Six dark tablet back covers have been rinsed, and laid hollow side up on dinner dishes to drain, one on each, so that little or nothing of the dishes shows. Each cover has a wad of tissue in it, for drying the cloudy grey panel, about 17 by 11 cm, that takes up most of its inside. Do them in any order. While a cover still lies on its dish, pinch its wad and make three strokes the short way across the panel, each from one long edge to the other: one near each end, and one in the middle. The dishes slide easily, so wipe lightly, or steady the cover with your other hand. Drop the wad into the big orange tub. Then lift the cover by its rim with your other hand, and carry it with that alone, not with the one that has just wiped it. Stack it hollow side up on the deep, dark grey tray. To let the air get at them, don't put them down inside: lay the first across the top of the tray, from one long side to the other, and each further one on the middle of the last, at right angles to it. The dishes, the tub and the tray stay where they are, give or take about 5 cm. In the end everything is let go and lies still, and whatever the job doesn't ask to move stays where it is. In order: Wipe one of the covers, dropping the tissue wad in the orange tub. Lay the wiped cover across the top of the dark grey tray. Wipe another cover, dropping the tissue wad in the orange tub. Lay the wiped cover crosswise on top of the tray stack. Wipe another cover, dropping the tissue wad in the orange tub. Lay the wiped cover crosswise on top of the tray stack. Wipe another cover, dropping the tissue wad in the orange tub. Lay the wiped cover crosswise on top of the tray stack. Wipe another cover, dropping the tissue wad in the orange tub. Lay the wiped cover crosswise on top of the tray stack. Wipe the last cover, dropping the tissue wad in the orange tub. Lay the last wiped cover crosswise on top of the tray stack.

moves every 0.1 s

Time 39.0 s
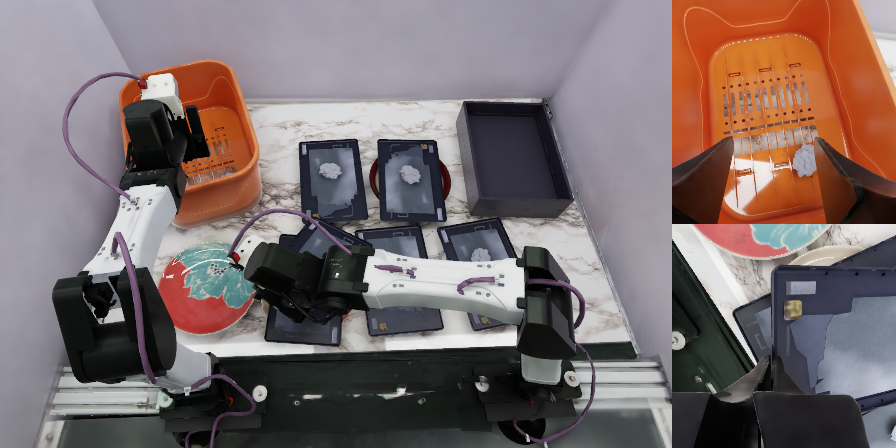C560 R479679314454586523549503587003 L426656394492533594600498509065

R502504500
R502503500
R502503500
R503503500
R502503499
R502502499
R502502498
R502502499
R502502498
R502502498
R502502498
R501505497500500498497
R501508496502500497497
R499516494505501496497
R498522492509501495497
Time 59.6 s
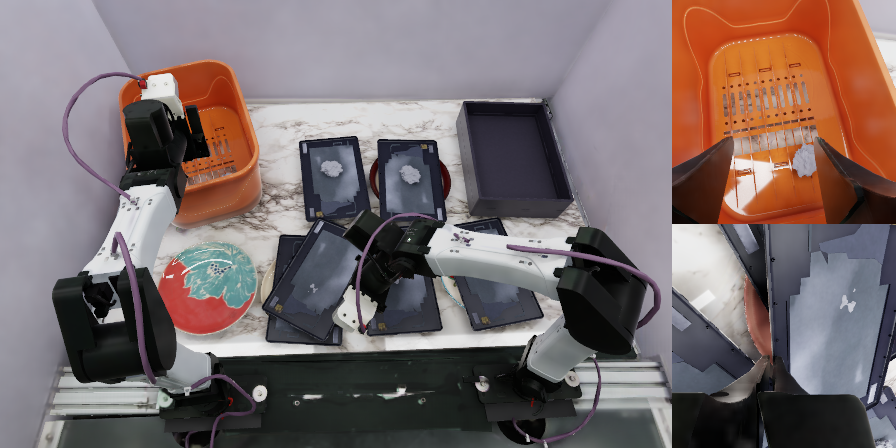C560 R509697324457589488419468549005 L426656394492533594600498509065

R487461505504501509495
R486461506505500510495
R485460507505500511495
R485463506505500511495
R482467508505500512495
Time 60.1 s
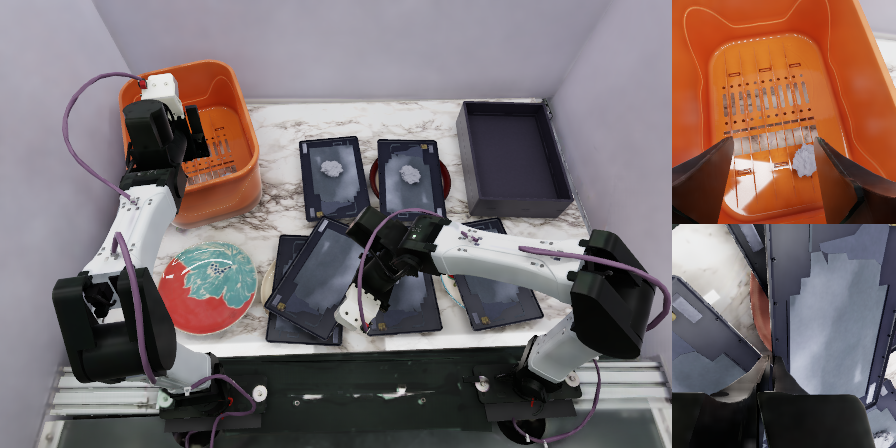C560 R510692324457589488420468550005 L426656394492533594600498509065

R481475508505499511495
R485486506504499508495
R489496503502499505495
R493500501501499503495
R495501501
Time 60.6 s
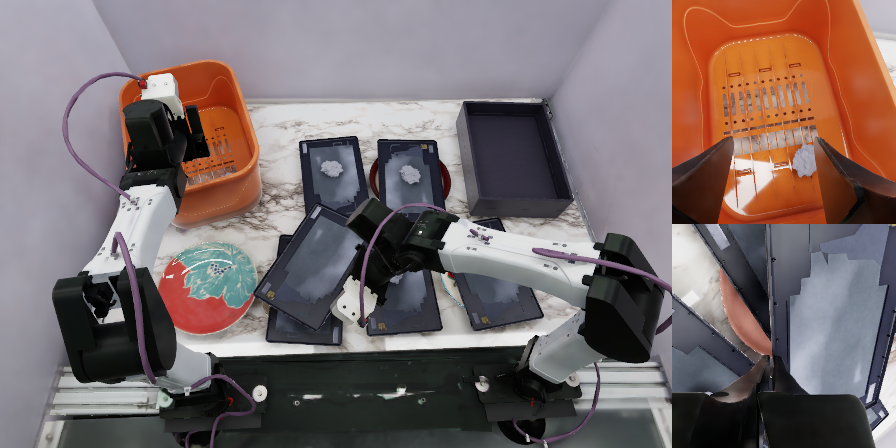C560 R507686326450586492423460549005 L426656394492533594600498509065

R497502500
R498503499
R500503498
R501504498
R501504498
R501504497
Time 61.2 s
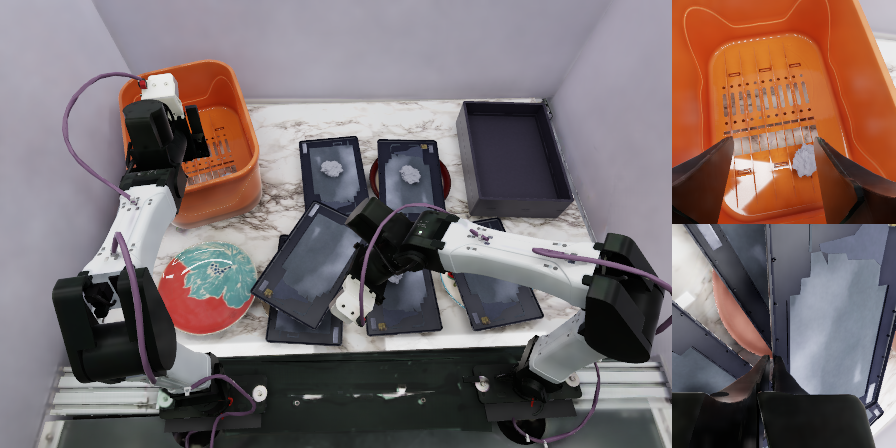C560 R506686326449586493423458548005 L426656394492533594600498509065

R501504497
R501504498
R502504499
R502498499
R502492499
R508478503499501499495
R515464508499503499495
R530449520500508500495
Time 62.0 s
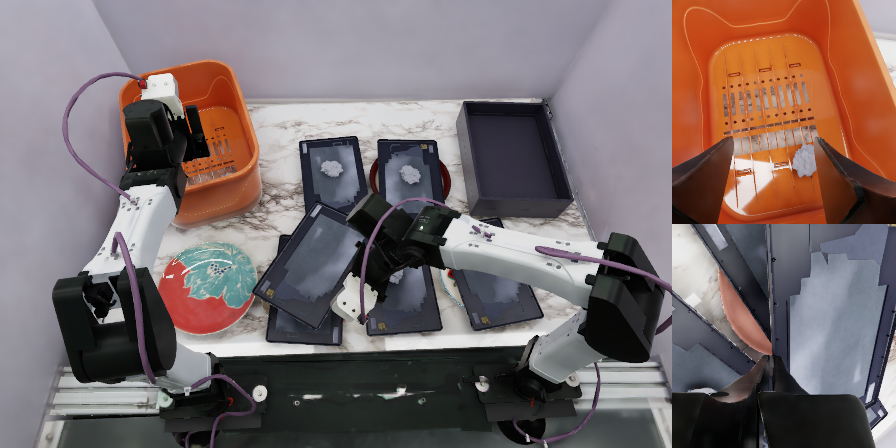C560 R508683327450586491423461551005 L426656394492533594600498509065

R545439532501513501495
R563441541501518501495
R574448543501520501495
R579467542500520500495
R580483540498520499495
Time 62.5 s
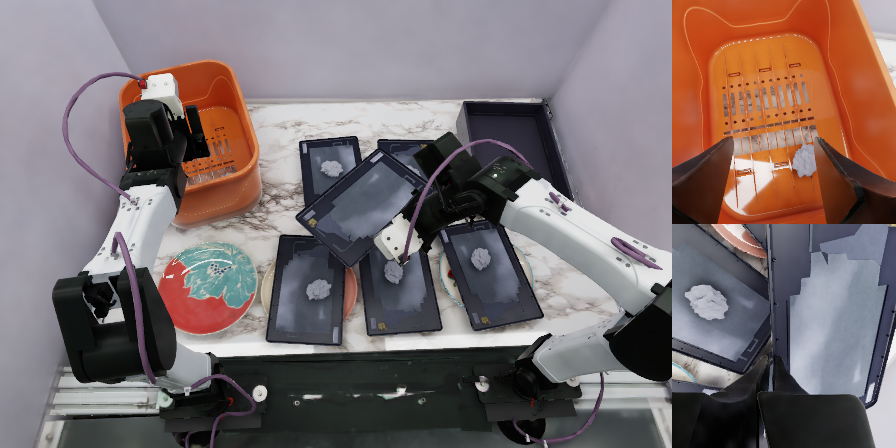C560 R532666347447584508442457570005 L426656394492533594600498509065

R577491539498519499495
R574494540498518500495
R572492540500517501495
R570491542500517502495
R568493545500517502495
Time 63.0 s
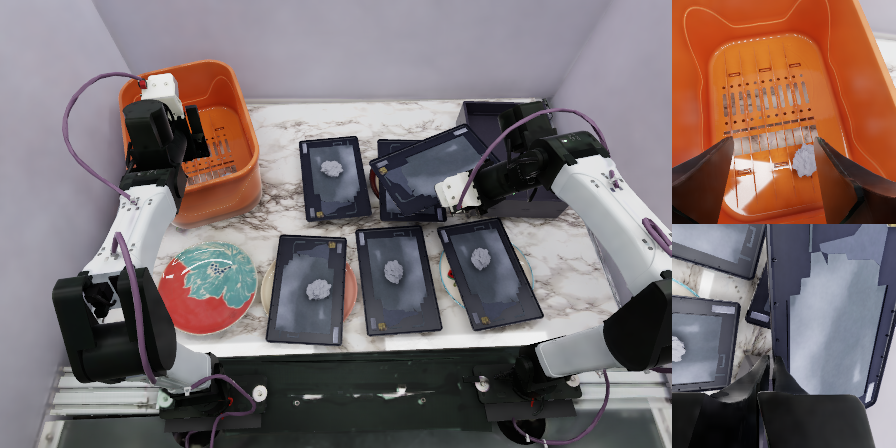C560 R561665364452585522465458584005 L426656394492533594600498509065

R567495546499517502495
R567497546499518502495
R567496545499518502495
R565495544500518503495
R562494543500517503495
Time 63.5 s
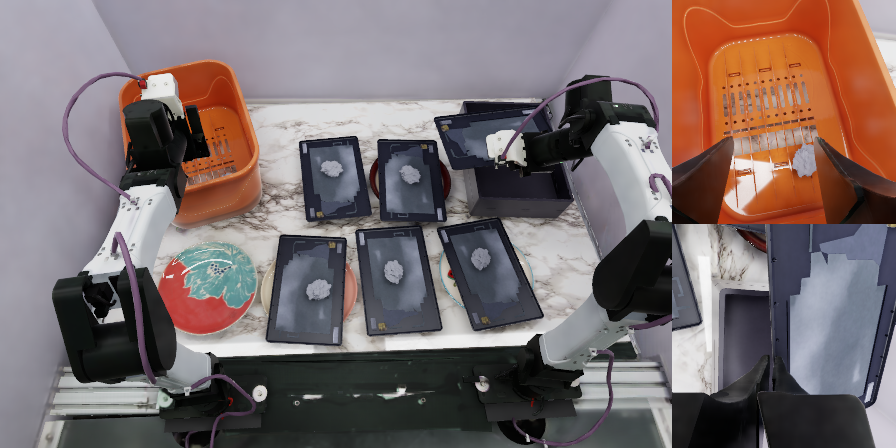C560 R594665387461584537494457590005 L426656394492533594600498509065

R551498535500514503495
R541502529499512503495
R523511515499508503495
R511516508499505503495
R503513503500503503495
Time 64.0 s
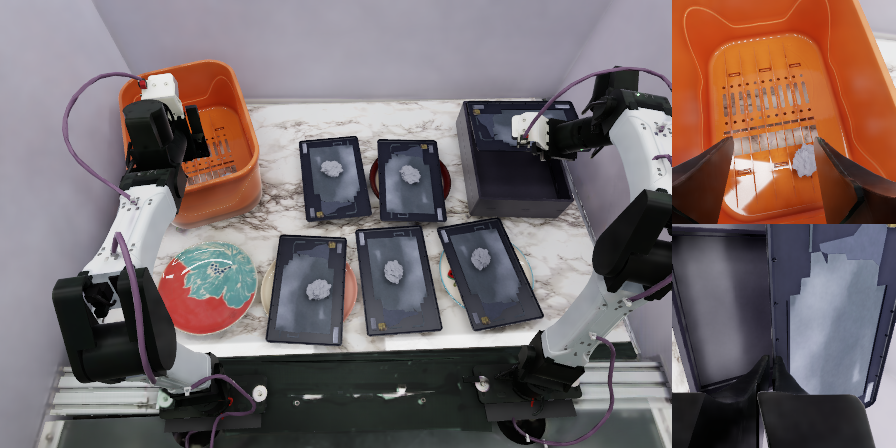C560 R608669396465584543506456590005 L426656394492533594600498509065

R500513500500502503495
R499510498499501503495
R499505498
R499502498
R499502498
